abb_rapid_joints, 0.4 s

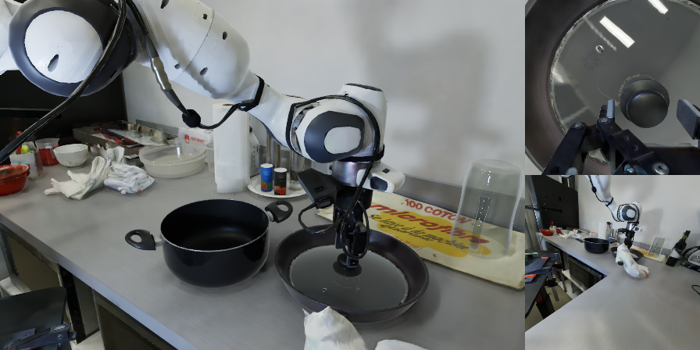R joints 1 50 0 -73 -1 123 17, 744 13 74, -3 0 -100, 27 96 -1, 67. Camera 329 -525 499, 36 86 -35, 92 -39 0
MoveAbsJ [0.9,50.5,0.1,-73.1,-1.3,122.9,17.0], vmax, fine, tool0;
g_MoveTo 67.4;

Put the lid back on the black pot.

MoveAbsJ [0.8,52.3,0.2,-72.8,-1.1,126.1,16.9], vmax, fine, tool0;
g_MoveTo 66.8;
